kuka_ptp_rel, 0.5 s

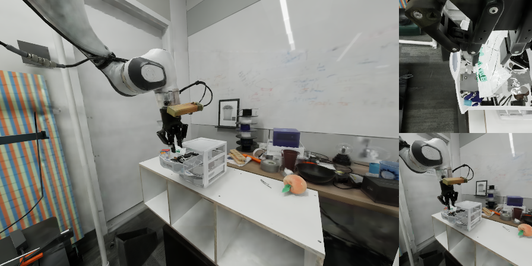R joints -9 0 8 -132 0 140 -89, 545 -11 194, 12 0 -99, 99 -4 12, 32. Camera 214 -407 351, 76 63 -19, 63 -77 -3

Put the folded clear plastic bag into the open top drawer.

PTP_REL {A1 0.48, A2 0.43, A3 0.36, A4 -0.29, A5 -0.33, A6 0.71, A7 1.08}
GRIP(0.3)
